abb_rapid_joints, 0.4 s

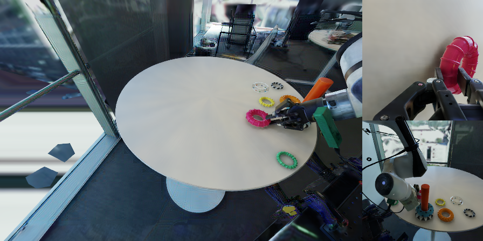R joints -11 13 0 -151 124 145 -70, 461 -24 31, 62 35 -70, 60 35 71, 27. Camera 279 494 462, 60 -34 -72, -50 -87 0
MoveAbsJ [-10.6,12.6,-0.4,-151.1,124.4,145.3,-69.7], vmax, fine, tool0;
g_MoveTo 26.9;

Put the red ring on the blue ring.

MoveAbsJ [-12.0,-13.6,-1.6,-158.8,85.8,146.3,-35.3], vmax, fine, tool0;
g_MoveTo 11.9;
